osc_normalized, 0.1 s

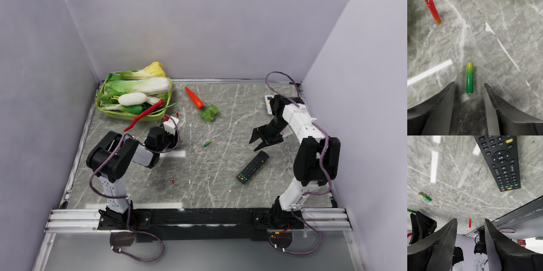R 282 -226 124, -8 23 -97, -92 -39 -2, 39. L 389 132 24, 82 -43 -39, -47 -88 -1, 40. Camera -181 20 953, 52 -3 -85, -1 -100 2

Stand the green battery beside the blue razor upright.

[0.000, 0.000, 0.000, 0.000, 0.000, 0.000, 0.10, -0.003, 0.001, -0.016, 0.000, 0.000, 0.000, 0.12]
